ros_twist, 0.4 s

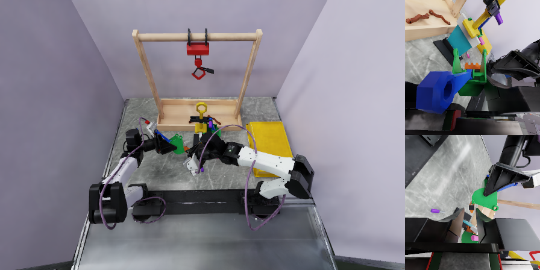R 173 57 211, 8 82 -57, 58 43 69, 31. L 236 154 186, 40 -90 -17, -59 -40 70, 70. Camera -184 0 968, 53 -1 -85, -1 -100 0

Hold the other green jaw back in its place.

right_twist: {linear: {x: -0.002, y: 0.009, z: 0.011}, angular: {x: 0.04, y: -0.02, z: 0.02}}
right_gripper: {position: 0.000}
left_twist: {linear: {x: 0.000, y: 0.000, z: 0.000}, angular: {x: 0.00, y: 0.00, z: 0.00}}
left_gripper: {position: 0.028}
